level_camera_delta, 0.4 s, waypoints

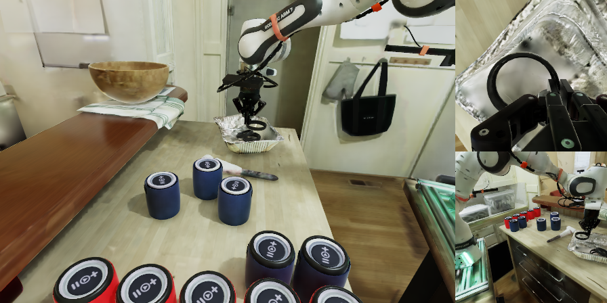R 89 323 899, 0 100 -4, -86 2 50, 6. Camera 440, 2 45 89, 100 -4 0

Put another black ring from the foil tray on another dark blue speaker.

R481461372502445498494
